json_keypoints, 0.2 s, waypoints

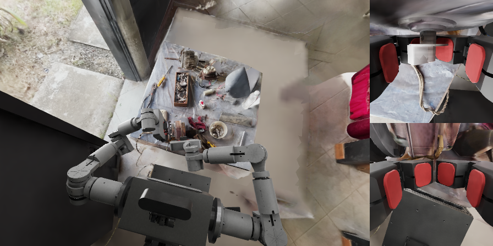R 362 52 75, 23 19 -95, 33 -94 -11, 2. L 409 179 40, 2 -10 -99, -96 -28 1, 1. Camera 128 -36 1303, 30 7 -95, 23 -97 0
{"right": {"points": [334.6, 28.4, 189.5, 358.4, 61.8, 76.1, 365.6, 41.3, 73.7]}, "left": {"points": [406.0, 190.9, 159.0, 398.4, 175.6, 39.8, 418.9, 181.5, 39.6]}}

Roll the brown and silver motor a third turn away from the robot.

{"right": {"points": [333.3, 27.2, 192.1, 357.2, 59.4, 78.5, 363.7, 40.6, 76.3]}, "left": {"points": [404.1, 189.8, 160.1, 397.6, 174.8, 40.8, 416.7, 180.7, 40.7]}}
